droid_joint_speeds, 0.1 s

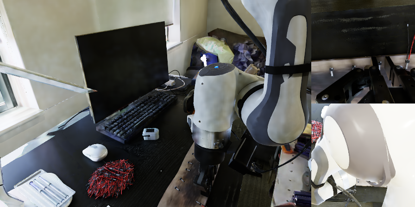R joints 34 17 -2 -163 -3 181 36, 290 184 19, 0 0 -100, 0 100 0, 17. Camera 158 611 497, 50 -75 -44, -84 -54 -5

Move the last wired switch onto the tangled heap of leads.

[0.00, -0.04, 0.00, -0.02, 0.00, -0.02, 0.00, 0.80]
